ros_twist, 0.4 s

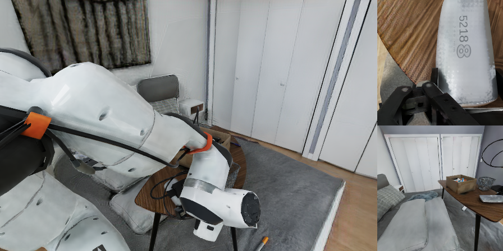R 321 -26 19, 24 73 -64, 95 -32 0, 65. Camera -73 -339 590, 72 53 -44, 58 -81 -3

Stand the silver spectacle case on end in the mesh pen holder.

twist: {linear: {x: 0.004, y: -0.015, z: 0.065}, angular: {x: -0.06, y: 0.01, z: 0.00}}
gripper: {position: 0.025}
